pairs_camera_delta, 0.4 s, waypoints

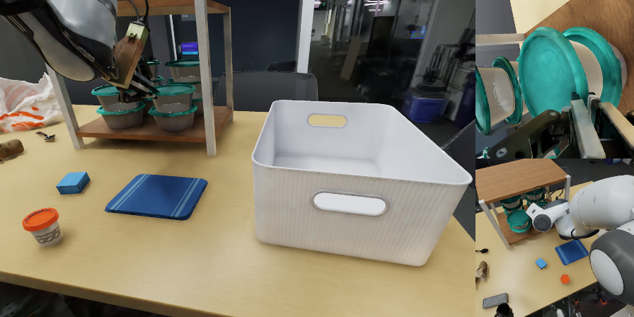R -237 -182 708, 40 24 89, -30 95 -13, 13. Camera 338, -2 -89 -46

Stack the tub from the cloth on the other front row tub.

position x=+0 y=+0 z=+0 grip=+22
